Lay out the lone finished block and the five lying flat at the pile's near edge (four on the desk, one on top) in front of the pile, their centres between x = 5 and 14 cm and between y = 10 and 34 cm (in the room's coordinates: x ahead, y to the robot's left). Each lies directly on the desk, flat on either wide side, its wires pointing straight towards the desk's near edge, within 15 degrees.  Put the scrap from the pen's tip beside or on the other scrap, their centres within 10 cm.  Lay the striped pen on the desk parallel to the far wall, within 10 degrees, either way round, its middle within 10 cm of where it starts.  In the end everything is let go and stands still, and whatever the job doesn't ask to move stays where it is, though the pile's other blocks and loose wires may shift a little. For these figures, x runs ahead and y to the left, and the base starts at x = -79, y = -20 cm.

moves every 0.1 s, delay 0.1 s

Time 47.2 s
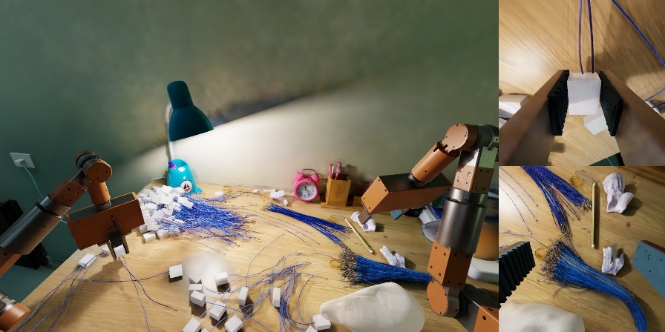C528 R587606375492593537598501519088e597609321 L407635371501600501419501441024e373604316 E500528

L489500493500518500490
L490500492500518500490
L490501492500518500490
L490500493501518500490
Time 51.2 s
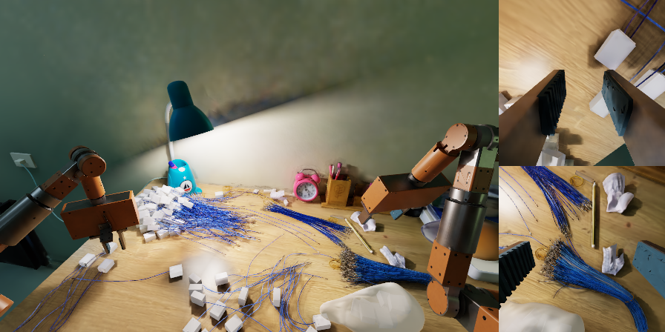C528 R587606375492593537598501519088e597609321 L404632375500600501409501460032e368598317 E500528

L507499511500482500500
L507499512500482500500
L507499512500483499500
L507499511500483499500
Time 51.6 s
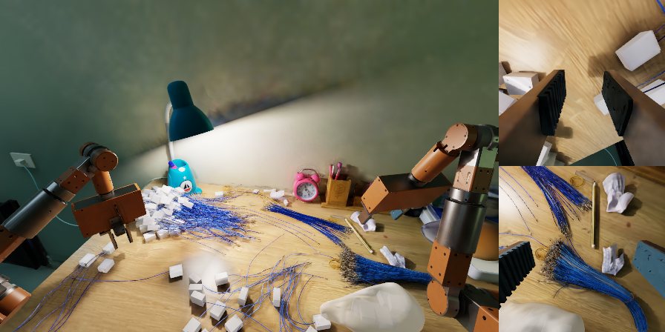C528 R587606375492593537598501519088e597609321 L406632380500600500423500436032e374597320 E500528

L507500511500482500500
L507500510500482500500
L506499509500482500500
L505499509500482500500
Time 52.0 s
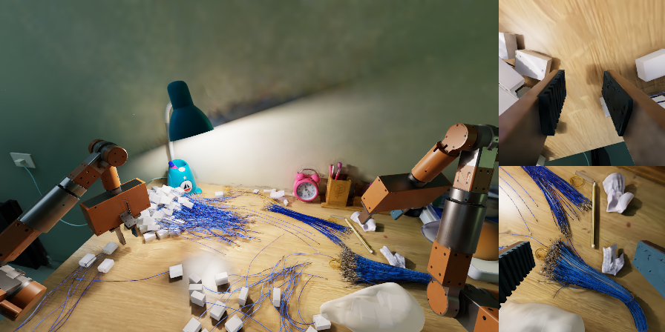C528 R586606375492593537598501519088e597609321 L409632384500600500444500417032e380596322 E500528

L505500508500483500500
L504500507500483500500
L504499506500482500500
L504499505500482499500
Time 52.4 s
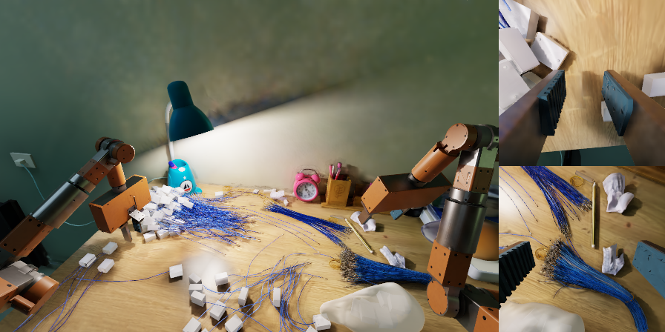C528 R586606375492593537598501519088e597609321 L410632387500600500466500406032e385596324 E500528

L505500505500483499500
L504500504500482500500
L504499504500482500500
L505500503500483500500e515502502
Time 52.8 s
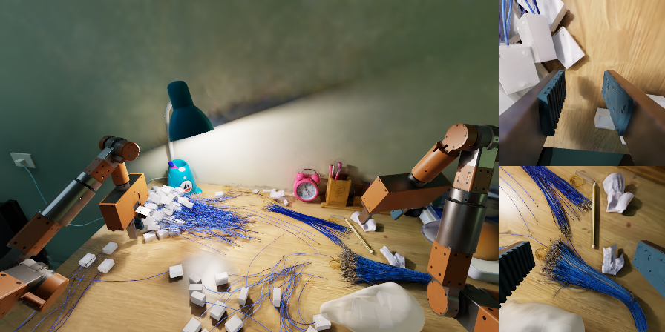C528 R586606375492593537598501519088e597609321 L412632390500600501497501400032e389596325 E500528

L505500502500482500500e515503502
L505500502500482499500
L504500501499483499500
L503501500499482500500
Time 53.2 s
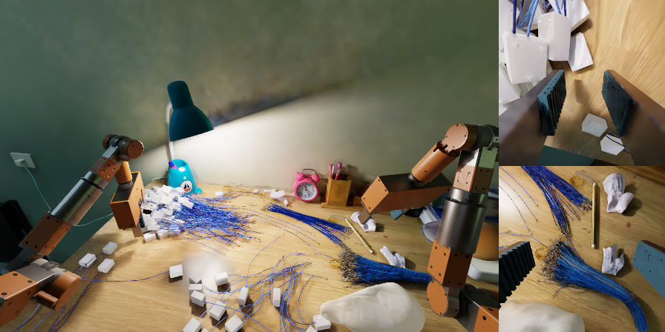C528 R586606375492593537598501519088e597609321 L414632391501600501525501403032e395597326 E500528

L503501501500482500500
L503502501500483500500
L502503500500482500500
L502503500500489500500
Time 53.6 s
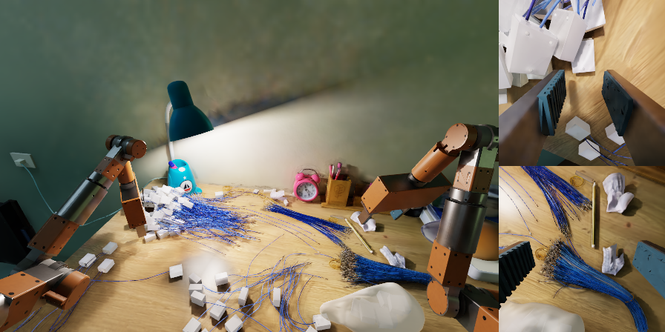C528 R586606375492593537598501519088e597609321 L415632391500600501551500414032e398598326 E500528

L502503500500496500500
L500503500
L500504500
L500503500
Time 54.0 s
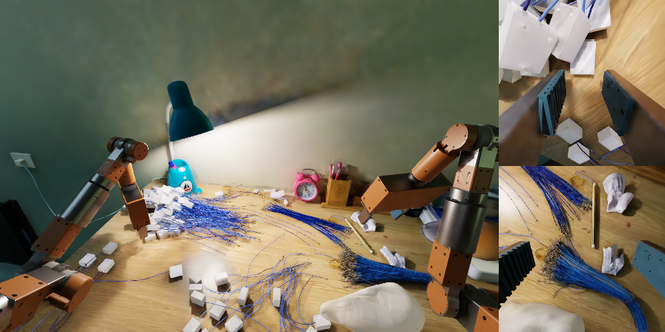C528 R586606375492593537598501519088e597609321 L415634391500600500557500418032e399599326 E500528

L500503500
hold
hold
hold
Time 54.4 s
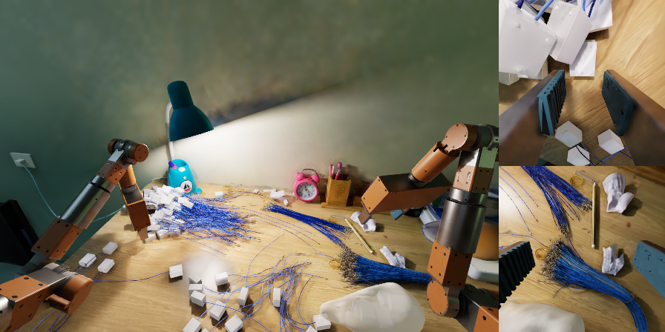C528 R586606375492593537598501519088e597609321 L415635391500600500557500418032e399600325 E500528

hold
L500503501
L500507501
L501508501
L500508500
L500507500
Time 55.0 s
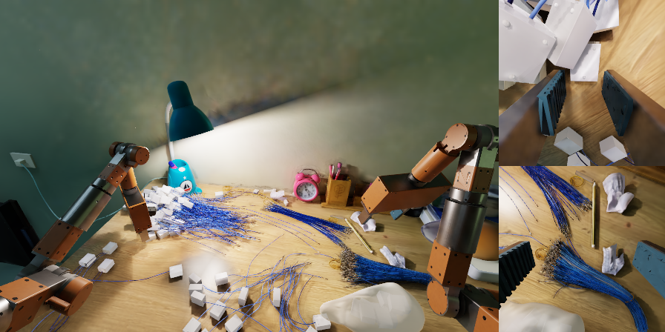C528 R586606375492593537598501519088e597609321 L415637392501600500557500418032e399601325 E500528

L500507500
L500507500
L500506500
L500503499500501500484
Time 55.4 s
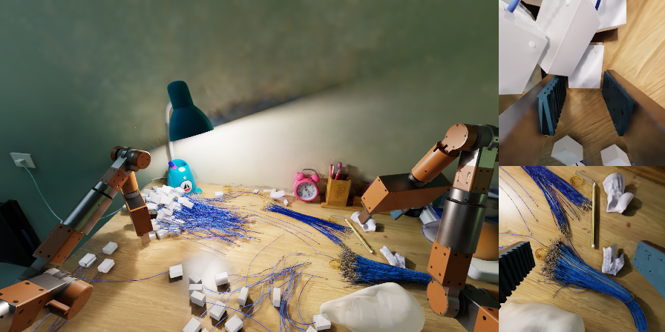C528 R586606375492593537598501519088e597609321 L415640392501600500557500418032e399602324 E500528

L500501499500501500484
L500500500500500500492
L500500500500500500492
L500500500500500500492
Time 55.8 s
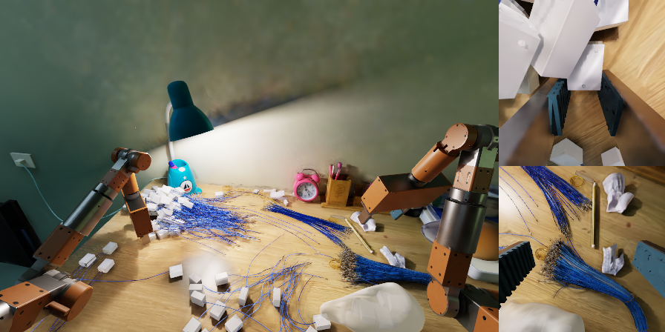C528 R586606375492593537598501519088e597609321 L415641391501600500557500418024e399603324 E500528

L500499497
L500498494
L501497494500504500490
L500497494500508500490
L499492491500509500490
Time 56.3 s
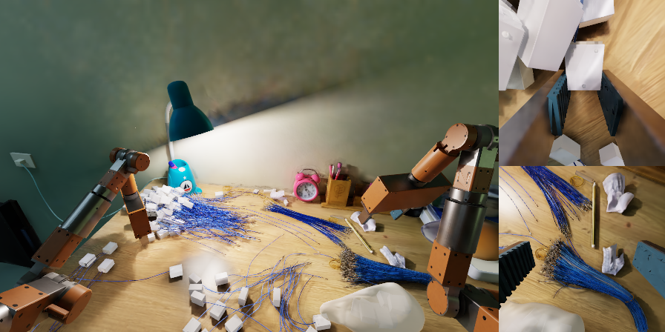C528 R586606375492593537598501519088e597609321 L416640389501600501553500415024e399604323 E500528

L499486488500509500490
L499486489500509500490
L499488491500508500490
L500494495500504500490
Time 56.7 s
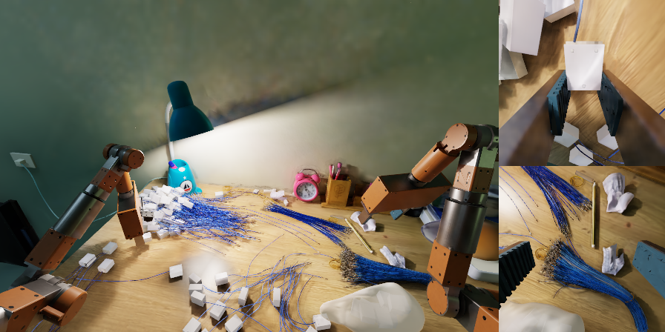C528 R586606375492593537598501519088e597609321 L415635385501600500541500409024e397604323 E500528

hold
hold
hold
L500499498500509500490
L500500495500517500490
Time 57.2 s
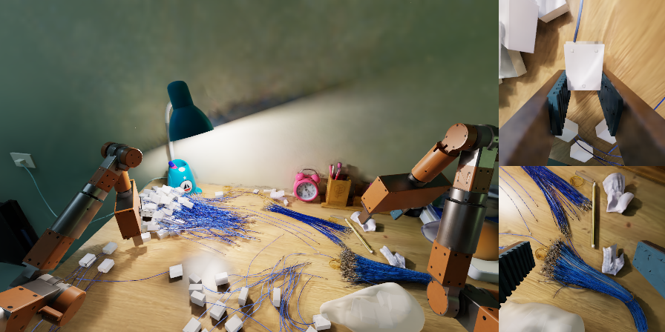C528 R586606375492593537598501519088e597609321 L415634384501600500536500407024e396604322 E500528

L498500494500518500490
L498501493500518500490
L499501493501518500490
L499500493500519500490
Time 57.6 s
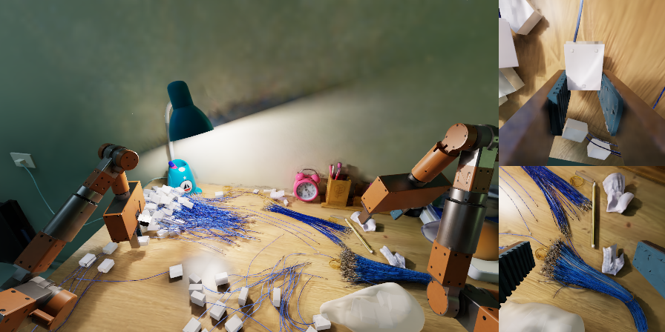C528 R586606375492593537598501519088e597609321 L415634381501600500509500400024e392605321 E500528

L498500493500519501490
L499500493500518501490
L499501493500518500490
L498501494500518500490
